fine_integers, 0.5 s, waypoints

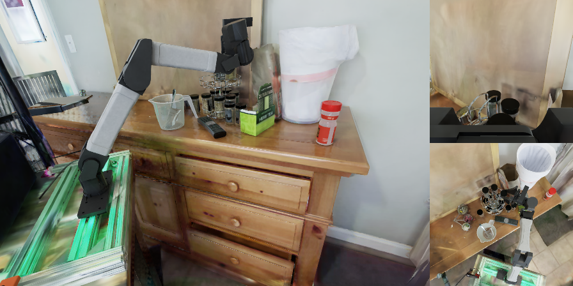R 536 219 242, 16 99 6, 99 -16 0, 42. Camera 207 -587 340, 25 85 -47, 95 -32 -7
53578,21925,24161,-12727,-10871,-13607,4178

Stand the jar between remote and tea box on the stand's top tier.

53785,22280,22269,-13282,-10910,-13334,0
